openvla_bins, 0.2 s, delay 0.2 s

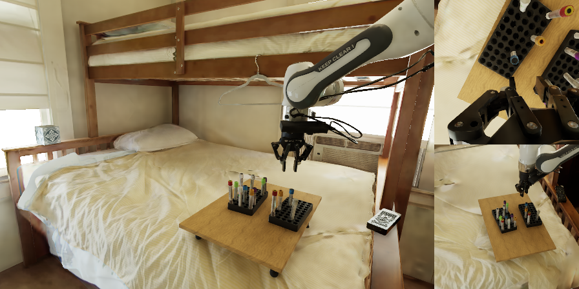R 253 82 817, -1 97 25, -100 -3 6, 35. Camera 617, 3 -98 -22

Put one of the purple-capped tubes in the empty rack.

115 131 148 130 118 121 98
